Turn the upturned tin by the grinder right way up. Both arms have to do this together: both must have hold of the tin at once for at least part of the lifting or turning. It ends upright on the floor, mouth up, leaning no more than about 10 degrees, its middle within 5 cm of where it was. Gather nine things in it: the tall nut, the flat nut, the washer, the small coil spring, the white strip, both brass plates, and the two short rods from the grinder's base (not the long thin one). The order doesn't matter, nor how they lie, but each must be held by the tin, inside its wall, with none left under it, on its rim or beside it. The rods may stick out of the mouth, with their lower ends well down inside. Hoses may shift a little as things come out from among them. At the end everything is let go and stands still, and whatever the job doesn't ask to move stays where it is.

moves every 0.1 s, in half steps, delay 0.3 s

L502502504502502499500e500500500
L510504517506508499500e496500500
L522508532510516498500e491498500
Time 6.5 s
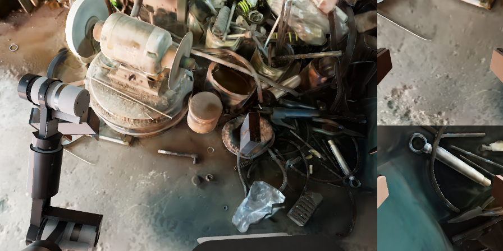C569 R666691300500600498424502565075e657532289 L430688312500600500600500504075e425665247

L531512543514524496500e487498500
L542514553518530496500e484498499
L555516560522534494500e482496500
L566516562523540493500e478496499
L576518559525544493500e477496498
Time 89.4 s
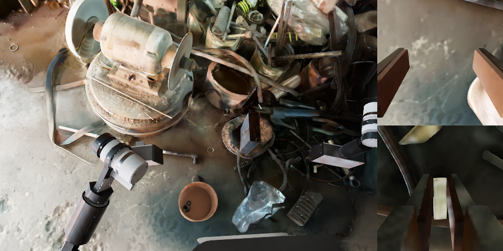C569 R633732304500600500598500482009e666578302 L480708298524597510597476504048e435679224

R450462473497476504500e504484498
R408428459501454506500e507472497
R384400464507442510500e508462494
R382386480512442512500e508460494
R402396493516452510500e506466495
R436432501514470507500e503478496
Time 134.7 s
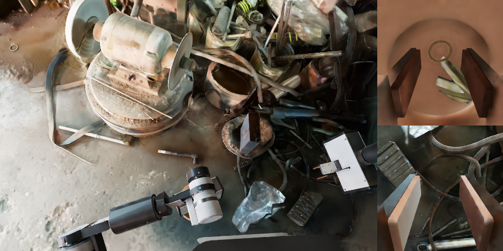C569 R607686287488599497478500598028e656672248 L520726263508598481408500461030e442672242

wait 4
L504474509e509492514
L511412528497496499500e522472547
L517342545496492497500e537448580
L514300549e548428597
L503298539502504499500e550418593
L494330525504506500500e543424577
L495394513506504499500e526450545
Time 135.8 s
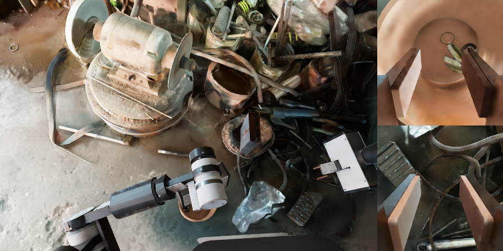C569 R607686287488599497478500598028e656672248 L522696271509597478409499458030e447664253

L498460505e510480517
L500494500
hold
hold
hold
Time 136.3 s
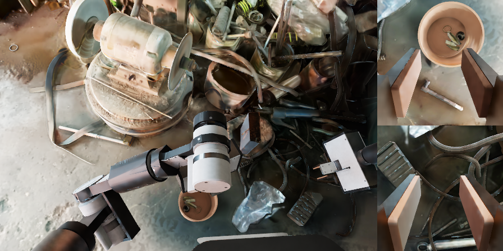C569 R607686287488599497478500598028e656672248 L521671274509598481408501461030e454652266

L504502503500496500500e500500500
L514512507498486501500e501502497
L528528509497474499500e498508492
L540540514498462496500e496514486
L548550522496450495500e495518485
L552560526496444495500e496520482
L553570533496440495500e495522480
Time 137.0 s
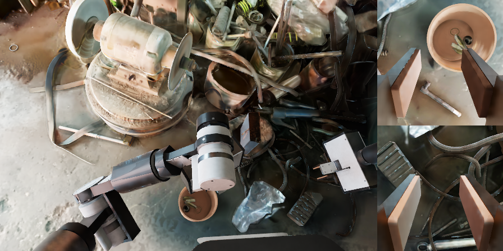C569 R607686287488599497478500598028e656672248 L526675276513597482415501447030e454653265

L553574537496436495500e494522478
L550578541497436495500e495522476
L545582543497438493500e494524474
L537580542497440493500e494522474
L532578540498442492500e495522476
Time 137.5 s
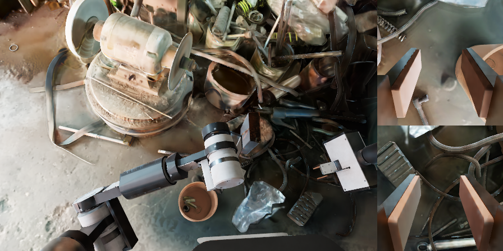C569 R607686287488599497478500598028e656672248 L541693285527596490459502409030e453658260

L526574536498448492500e493520477
L521566530498456492500e496518478
L517554523500464491500e495516480
L512544516498472492500e495512485
L508534512499480494500e499508487
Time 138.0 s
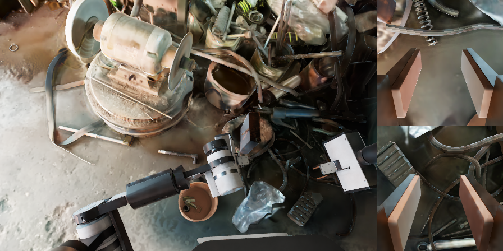C569 R607686287488599497478500598028e656672248 L552714297537593507514502401030e452664254

L503520507501490497500e499506494
L500508500e502502499
hold
hold
hold
